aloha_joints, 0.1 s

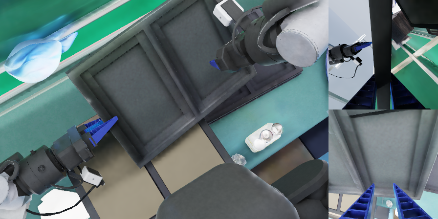R joints -25 -149 9 -122 -152 44 -83, 353 -254 434, 45 21 -87, 16 -98 -16, 39. L joints -38 67 -37 -105 162 45 -45, 371 23 382, 6 -100 -5, 64 8 -77, 24. Camera 146 22 1124, 23 -15 -96, -53 -85 0
[-0.662, 1.166, -0.646, -1.825, 2.829, 0.779, -0.787, 0.23, -0.429, -2.597, 0.155, -2.137, -2.658, 0.772, -1.446, 0.38]

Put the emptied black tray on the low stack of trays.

[-0.674, 1.133, -0.652, -1.822, 2.805, 0.761, -0.908, 0.06, -0.399, -2.663, 0.093, -2.173, -2.642, 0.725, -1.382, 0.37]
